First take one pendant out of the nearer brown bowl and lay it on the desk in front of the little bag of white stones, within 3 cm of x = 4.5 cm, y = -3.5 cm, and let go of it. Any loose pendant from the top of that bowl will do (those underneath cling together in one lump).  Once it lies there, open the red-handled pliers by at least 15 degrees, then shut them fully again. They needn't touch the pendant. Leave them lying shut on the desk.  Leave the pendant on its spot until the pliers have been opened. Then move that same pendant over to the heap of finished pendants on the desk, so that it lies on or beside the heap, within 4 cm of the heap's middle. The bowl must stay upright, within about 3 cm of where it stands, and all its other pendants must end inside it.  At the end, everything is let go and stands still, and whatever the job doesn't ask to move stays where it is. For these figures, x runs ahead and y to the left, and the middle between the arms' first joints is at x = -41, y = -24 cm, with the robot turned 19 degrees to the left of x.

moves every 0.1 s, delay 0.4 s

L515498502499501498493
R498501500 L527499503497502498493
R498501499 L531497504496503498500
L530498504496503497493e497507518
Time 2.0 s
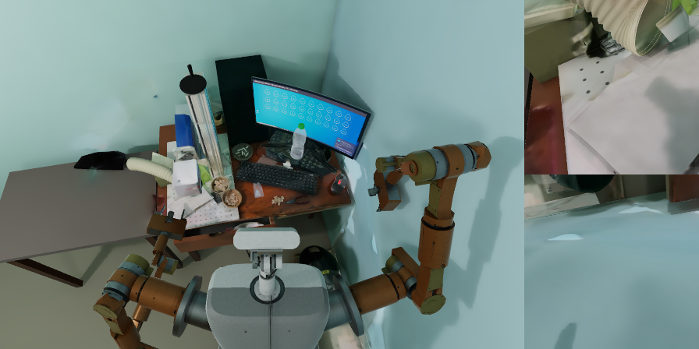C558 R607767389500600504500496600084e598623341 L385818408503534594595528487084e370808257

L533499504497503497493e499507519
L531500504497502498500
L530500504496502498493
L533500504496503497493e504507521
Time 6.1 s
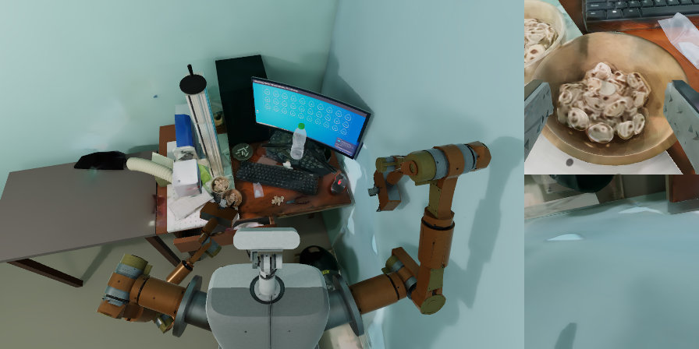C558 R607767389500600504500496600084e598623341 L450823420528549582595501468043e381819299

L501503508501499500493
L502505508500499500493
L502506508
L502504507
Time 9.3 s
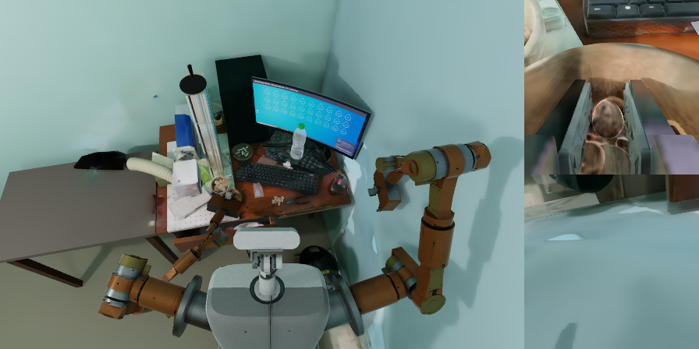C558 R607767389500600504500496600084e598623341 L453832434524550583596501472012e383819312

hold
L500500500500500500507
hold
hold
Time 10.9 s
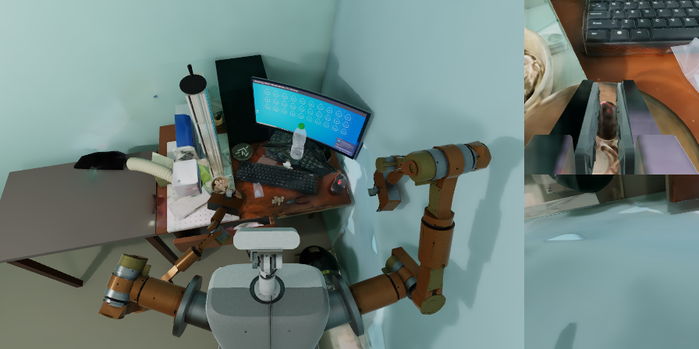C558 R607767389500600504500496600084e598623341 L457821431521552583597500475006e387819316

L522503494
L521507494498499500500e508497511
L525515492497497500500e509496514
L519510495
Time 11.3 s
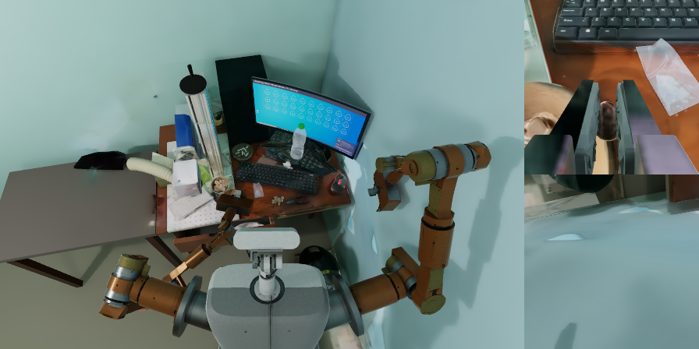C558 R607767389500600504500496600084e598623341 L467821428518556581598499478006e396818320

L515512496498499501500
L515519495497498501500e505497510
L515516495e501496514
L509514498499499501500
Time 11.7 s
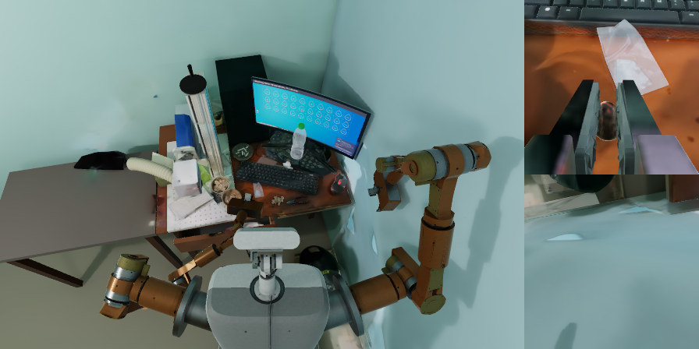C558 R607767389500600504500496600084e598623341 L478825425516559579598498481006e402817324

L504515500
L503513499498499500500e495498510
L503510499e494497514
L502507500
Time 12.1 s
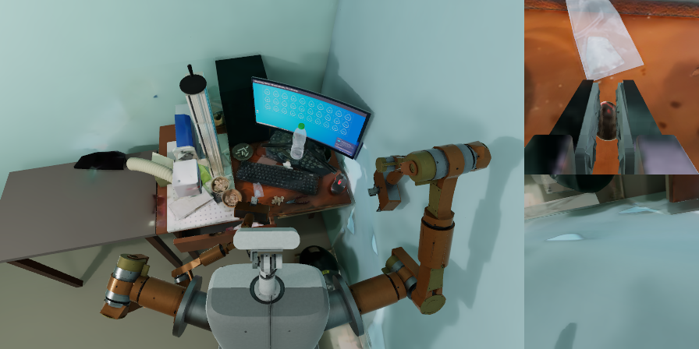C558 R607767389500600504500496600084e598623341 L483832423514562578599499483006e405815327

L500506500500499500500
L501505500
L502505500e495496513
L501505500e493496516
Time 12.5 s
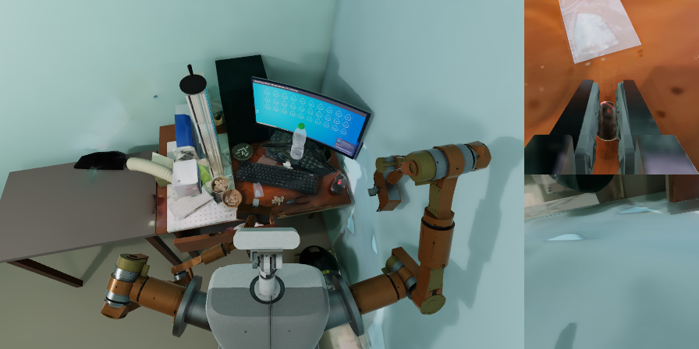C558 R607767389500600504500496600084e598623341 L485837423513563576599498485006e404815330

L500503501
L499504501
L500503500
Le499498506
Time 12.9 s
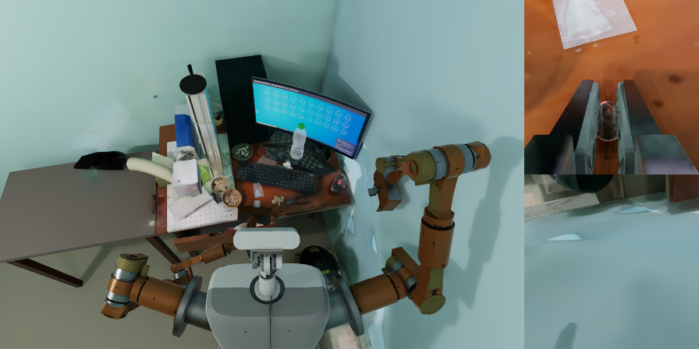C558 R607767389500600504500496600084e598623341 L486839422513563576599498485006e403814332

Le499498506
hold
hold
hold
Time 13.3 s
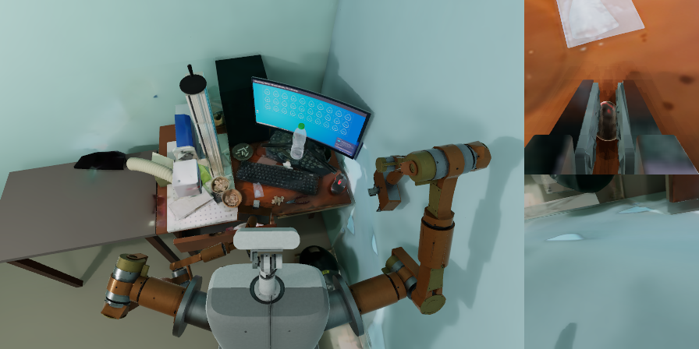C558 R607767389500600504500496600084e598623341 L486840423513563576599498485006e402814333

hold
hold
L500500500499500500514
L500500500499500500507
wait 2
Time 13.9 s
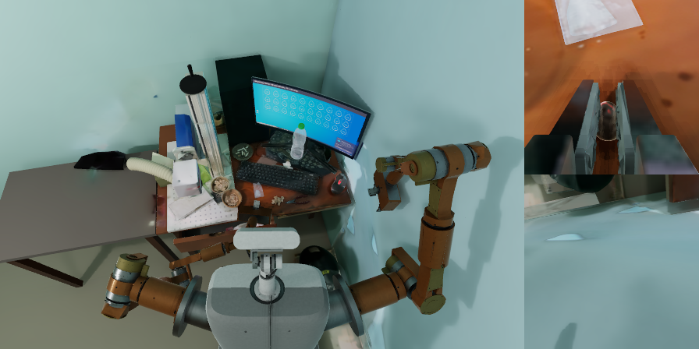C558 R607767389500600504500496600084e598623341 L486841423513563576599498485006e401813334

hold
hold
hold
R500500501500500500460 L500497500
